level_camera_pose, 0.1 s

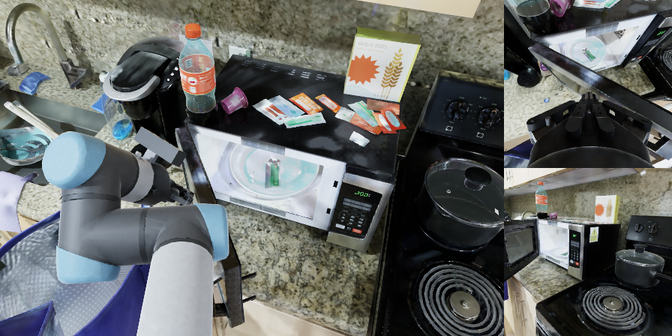R -133 590 470, 36 82 45, 78 0 -62, 1. Camera 859, 0 74 68, 100 0 0
R467648367536582545578500438001

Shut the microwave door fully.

R473647368534582546581500441000
